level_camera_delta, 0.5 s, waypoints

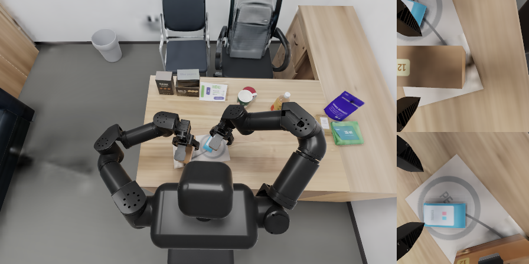R 127 1035 397, 0 100 0, -85 0 52, 83. L -65 1043 353, 0 100 0, -98 0 20, 94. Camera 1112, 0 92 39, 100 0 0

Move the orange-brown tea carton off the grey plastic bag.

R500500500500500500499 L501512499500502499453
